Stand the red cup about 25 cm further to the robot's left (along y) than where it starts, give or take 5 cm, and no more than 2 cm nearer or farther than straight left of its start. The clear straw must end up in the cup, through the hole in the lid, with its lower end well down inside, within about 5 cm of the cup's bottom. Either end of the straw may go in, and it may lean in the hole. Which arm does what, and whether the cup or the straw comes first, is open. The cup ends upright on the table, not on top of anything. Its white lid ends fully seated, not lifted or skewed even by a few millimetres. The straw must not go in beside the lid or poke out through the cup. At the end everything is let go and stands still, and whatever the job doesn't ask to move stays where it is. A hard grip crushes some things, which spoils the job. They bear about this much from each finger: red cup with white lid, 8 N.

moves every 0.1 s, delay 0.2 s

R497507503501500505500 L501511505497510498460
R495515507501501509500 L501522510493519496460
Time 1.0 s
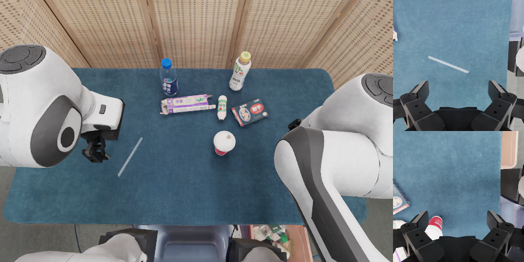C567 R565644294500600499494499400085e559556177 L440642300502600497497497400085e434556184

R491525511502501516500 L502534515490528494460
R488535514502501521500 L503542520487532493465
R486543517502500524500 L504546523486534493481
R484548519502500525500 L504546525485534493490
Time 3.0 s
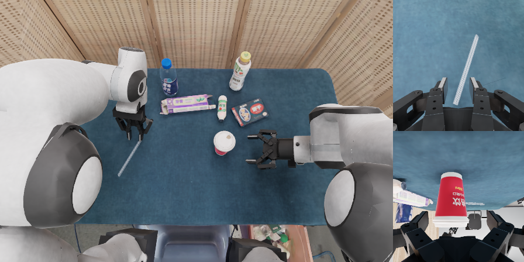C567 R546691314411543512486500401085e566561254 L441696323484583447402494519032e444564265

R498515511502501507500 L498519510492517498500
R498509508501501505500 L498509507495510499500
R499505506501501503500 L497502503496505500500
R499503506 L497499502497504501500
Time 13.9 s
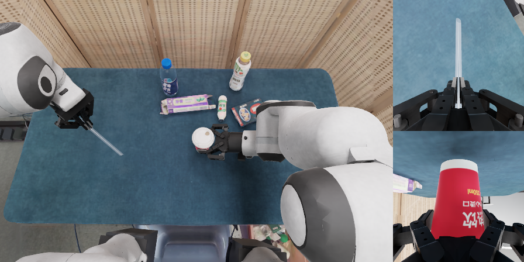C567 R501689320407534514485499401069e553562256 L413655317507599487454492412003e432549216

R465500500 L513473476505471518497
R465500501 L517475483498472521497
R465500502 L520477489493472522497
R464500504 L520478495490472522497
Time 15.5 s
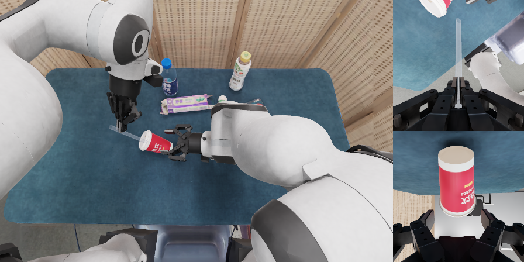C567 R468687318407534514485500401069e542563253 L450635310476578442580481442003e441552238

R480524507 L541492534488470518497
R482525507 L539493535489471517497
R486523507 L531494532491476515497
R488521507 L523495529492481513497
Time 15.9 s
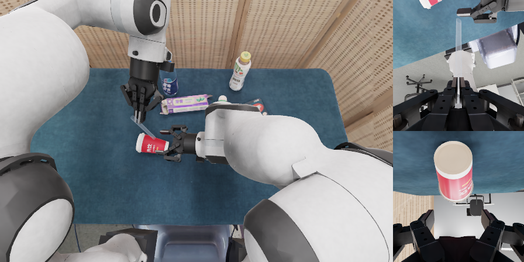C567 R464689318407534514485498401069e540564254 L463634317485566426596491473003e441559258

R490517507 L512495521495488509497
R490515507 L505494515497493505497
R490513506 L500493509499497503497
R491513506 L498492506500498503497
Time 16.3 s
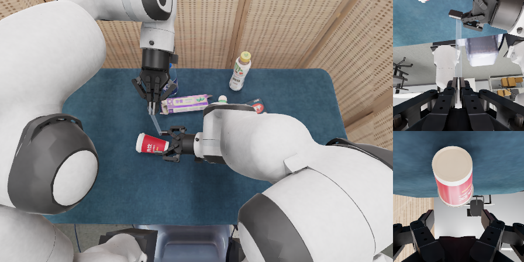C567 R463691318407534514485498401069e539565255 L469635322492559419599498488003e441567269

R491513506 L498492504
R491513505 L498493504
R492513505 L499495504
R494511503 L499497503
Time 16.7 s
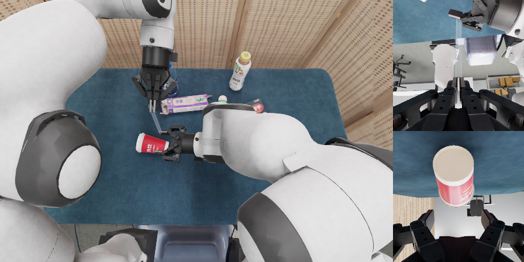C567 R462691319407534514485498401069e539566256 L469634323492558419599499489003e441568271

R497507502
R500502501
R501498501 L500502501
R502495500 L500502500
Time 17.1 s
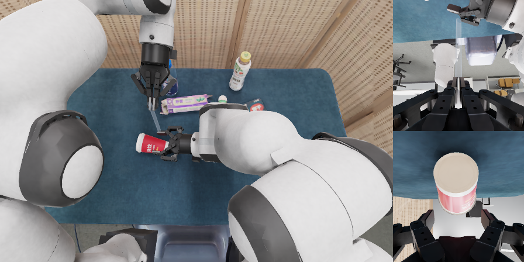C567 R460695319407535513486499401069e537568259 L469632324492559419599500490003e442568271

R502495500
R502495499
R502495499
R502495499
